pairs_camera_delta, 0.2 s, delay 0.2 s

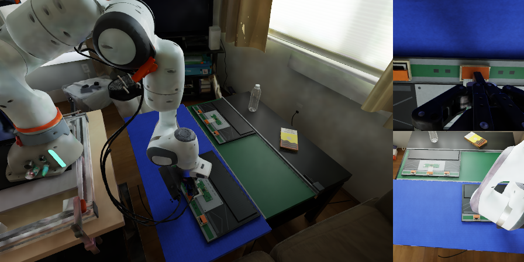R -28 269 902, 2 75 66, -45 -58 68, 0. Camera 856, 0 -75 -66

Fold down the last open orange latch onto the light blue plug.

position x=+1 y=+7 z=+5 rotation rx=-0.2 ry=-0.7 rz=+1.3 grip=+1
